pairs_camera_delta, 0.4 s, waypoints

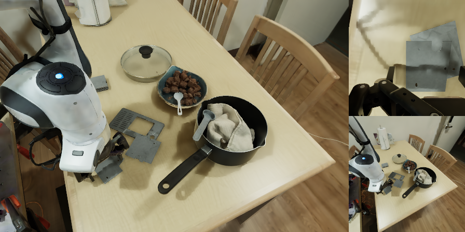R -190 146 609, -5 60 80, 73 -52 44, 87. Camera 586, 4 -61 -79

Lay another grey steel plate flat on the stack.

position x=+0 y=-2 z=-2 rotation rx=-0.5 ry=+0.0 rz=+0.0 grip=-39
